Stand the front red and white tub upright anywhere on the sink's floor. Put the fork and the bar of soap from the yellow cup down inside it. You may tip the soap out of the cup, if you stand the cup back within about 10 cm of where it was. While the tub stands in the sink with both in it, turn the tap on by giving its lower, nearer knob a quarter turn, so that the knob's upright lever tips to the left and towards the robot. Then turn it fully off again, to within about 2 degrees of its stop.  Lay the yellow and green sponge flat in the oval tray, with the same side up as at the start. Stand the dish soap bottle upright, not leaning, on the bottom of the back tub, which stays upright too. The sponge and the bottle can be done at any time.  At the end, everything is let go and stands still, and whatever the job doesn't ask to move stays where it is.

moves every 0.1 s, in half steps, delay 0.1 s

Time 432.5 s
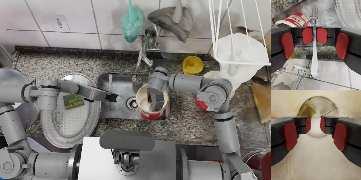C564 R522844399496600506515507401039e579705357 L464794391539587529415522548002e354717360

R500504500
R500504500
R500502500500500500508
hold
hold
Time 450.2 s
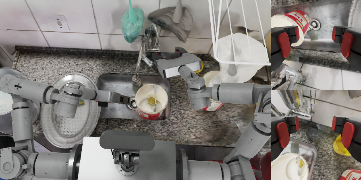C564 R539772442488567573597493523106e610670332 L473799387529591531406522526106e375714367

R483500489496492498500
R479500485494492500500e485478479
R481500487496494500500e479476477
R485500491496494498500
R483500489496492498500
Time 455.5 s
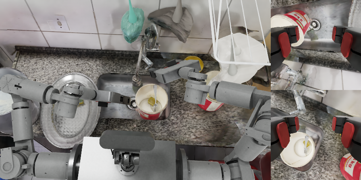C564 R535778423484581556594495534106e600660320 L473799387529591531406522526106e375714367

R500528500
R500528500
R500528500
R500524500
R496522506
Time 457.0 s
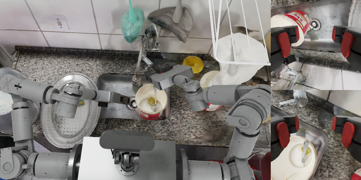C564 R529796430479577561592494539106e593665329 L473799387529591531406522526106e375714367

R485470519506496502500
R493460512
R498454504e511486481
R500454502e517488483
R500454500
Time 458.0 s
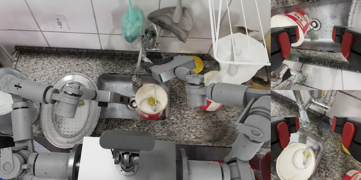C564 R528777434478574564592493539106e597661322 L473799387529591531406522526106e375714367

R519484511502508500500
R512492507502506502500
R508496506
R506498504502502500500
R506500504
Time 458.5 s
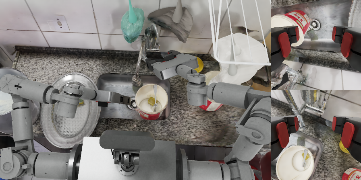C564 R531773436481572566594494534106e597660320 L473799387529591531406522526106e375714367

R504500504e508506507
R504498504500502500500e511506509
R504498502
R504500502502502500500
R506500504
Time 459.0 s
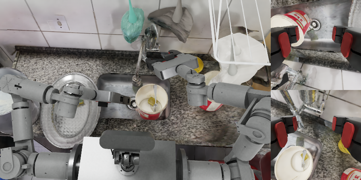C564 R532773436482572567594493533106e597660321 L473799387529591531406522526106e375714367

R504500504
R504500502500504500500
R506500502
R506500504e510504505
R506498504e510504507
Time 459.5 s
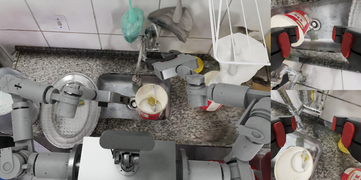C564 R533773437482571568595493531106e597660321 L473799387529591531406522526106e375714367

R508498504502502502500
R504500502
hold
hold
hold
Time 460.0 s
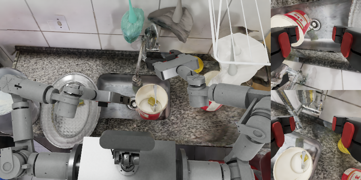C564 R533773437482571568595494531106e598660321 L473799387529591531406522526106e375714367

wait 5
R494498496498498498500
R485500491496494498500
R481500487496492498500
R481500487496492498500
R491494485494496498500
R499488480494498498500
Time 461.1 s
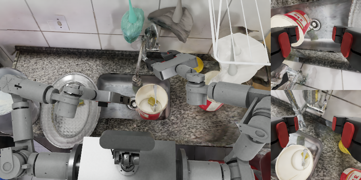C564 R530773435481573565593493536106e599660322 L473799387529591531406522526106e375714367

R513480475492502498500
R520474475490506499500
R528470472490508499500
R530468468490508497500
R519480481494504498500e497490480
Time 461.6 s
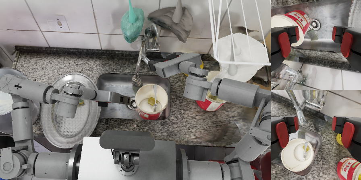C564 R535767428484579559594494533106e603660320 L473799387529591531406522526106e375714367

R504496494e491492487
hold
hold
hold
hold
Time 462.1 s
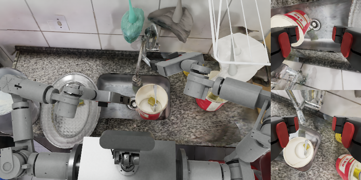C564 R536764427485580559594495532106e603658317 L473799387529591531406522526106e375714367

hold
hold
hold
hold
hold
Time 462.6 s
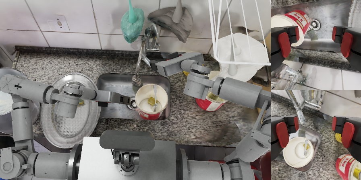C564 R536764427485580559594495532106e603658317 L473799387529591531406522526106e375714367

hold
hold
hold
hold
hold
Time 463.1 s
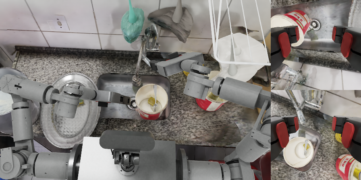C564 R536764427485580559594495532106e603658317 L473799387529591531406522526106e375714367

done
